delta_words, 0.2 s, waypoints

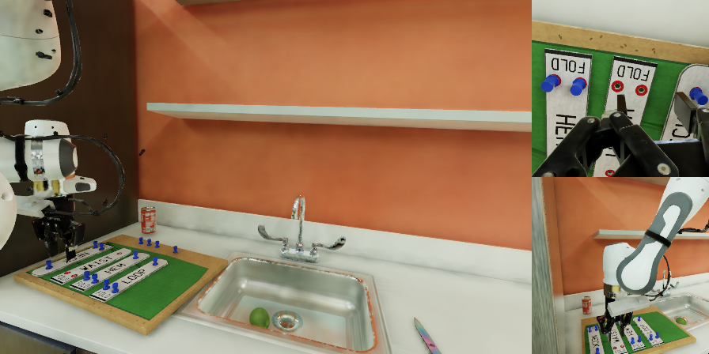R -524 336 648, 0 100 4, -98 -1 19, 46. Camera 532, 1 16 99, 100 -5 0

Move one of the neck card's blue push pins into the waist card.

R left 9 down 5 away 42 tipnear 2 ccw 14 close 1
